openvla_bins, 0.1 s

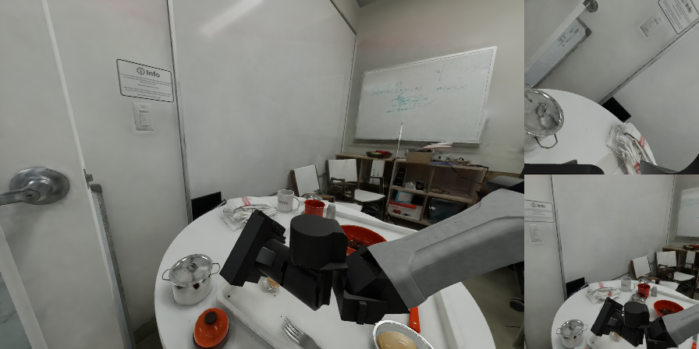R -32 152 404, -72 -16 67, 47 -83 30, 69. Camera 400, 2 -97 -25

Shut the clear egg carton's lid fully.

129 127 129 128 128 128 241
